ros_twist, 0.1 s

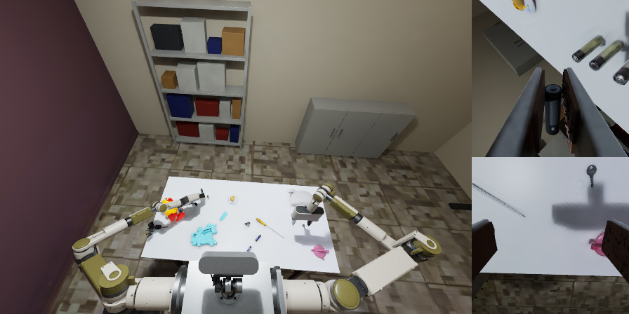R 382 -412 190, -3 1 -100, -2 -100 -1, 84. L 587 205 113, 57 -63 -53, 6 67 -74, 13. Camera -73 -5 1317, 65 -1 -76, 1 -100 2

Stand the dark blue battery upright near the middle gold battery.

right_twist: {linear: {x: 0.000, y: 0.000, z: 0.000}, angular: {x: 0.00, y: 0.00, z: 0.00}}
right_gripper: {position: 0.084}
left_twist: {linear: {x: -0.006, y: -0.059, z: -0.015}, angular: {x: -1.41, y: 0.90, z: 1.05}}
left_gripper: {position: 0.007}
